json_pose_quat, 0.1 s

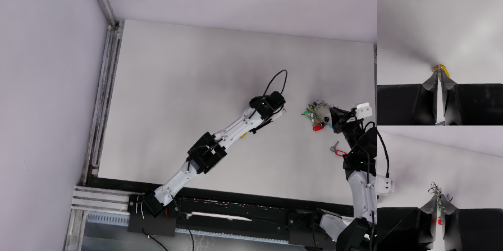R 400 -304 206, 91 34 -22, 35 -94 -1, 2. L 351 -33 32, 7 -12 -99, -82 -58 1, 3. Camera 11 173 1369, 23 3 -97, 11 -99 0
{"right": {"position": [0.400, -0.304, 0.206], "rotation": [0.115, -0.771, -0.137, -0.612], "gripper": 0.002}, "left": {"position": [0.351, -0.033, 0.032], "rotation": [0.039, 0.886, -0.459, 0.059], "gripper": 0.003}}

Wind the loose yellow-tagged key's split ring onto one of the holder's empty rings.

{"right": {"rotation": [0.115, -0.770, -0.138, -0.612], "gripper": 0.000}, "left": {"position": [0.352, -0.035, 0.034], "rotation": [0.041, 0.885, -0.459, 0.064], "gripper": 0.018}}
